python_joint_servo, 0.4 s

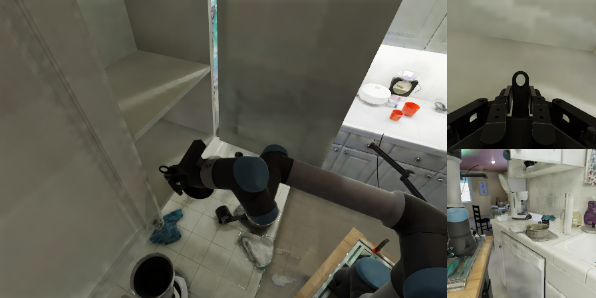R joints -153 -83 80 -146 -94 -7, 572 428 565, 79 34 -51, 46 -88 13, 22. Camera 156 572 1096, 54 -44 -72, -63 -77 0
arm.servo_j([-2.668, -1.452, 1.394, -2.551, -1.632, -0.115])
arm.gripper.move(0.022)

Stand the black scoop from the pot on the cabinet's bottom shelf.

arm.servo_j([-2.663, -1.102, 0.887, -2.343, -1.592, 0.031])
arm.gripper.move(0.000)
